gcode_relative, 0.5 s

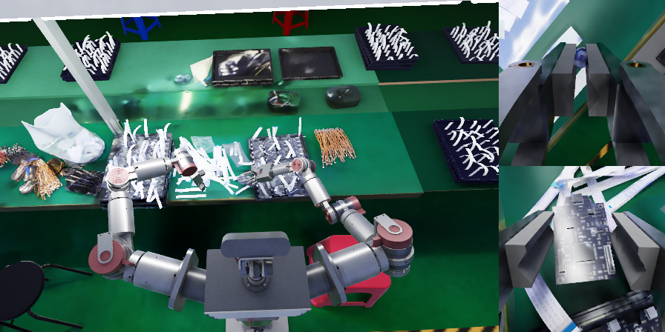R 524 38 68, 22 71 -67, 95 -30 -1, 41. L 483 261 62, 7 -8 -99, -79 -61 0, 7. Camera -189 8 1344, 52 0 -85, -4 -100 -2

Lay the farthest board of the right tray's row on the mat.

T1 G91 G1 X0.3 Y0.4 Z-10.0 A0.0 B0.0 C0.0 S27.5
T2 G91 G1 X0.0 Y0.0 Z0.0 A0.0 B0.0 C0.0 S0.0
